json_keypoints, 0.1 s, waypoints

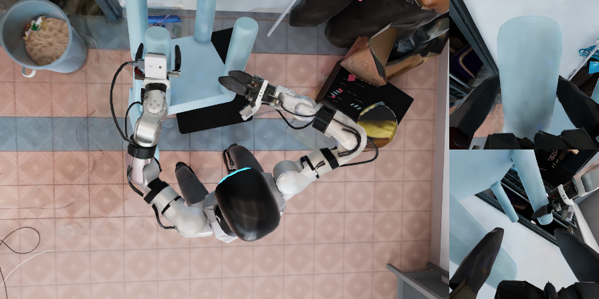R 316 -108 988, 71 68 -17, -23 45 86, 82. L 447 32 1002, 84 -41 -35, -46 -89 -7, 79. Camera 214 33 1801, -8 -6 -99, -41 -91 9
{"right": {"points": [230.8, -190.4, 1007.7, 327.8, -131.2, 944.0, 304.3, -85.5, 1031.7]}, "left": {"points": [345.8, 81.2, 1044.7, 424.0, -11.6, 998.8, 469.5, 76.0, 1005.7]}}

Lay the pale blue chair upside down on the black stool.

{"right": {"points": [225.2, -215.9, 989.6, 320.4, -156.8, 922.6, 305.5, -116.4, 1015.9]}, "left": {"points": [343.6, 65.1, 1024.2, 432.8, -8.4, 980.6, 459.0, 44.2, 985.4]}}
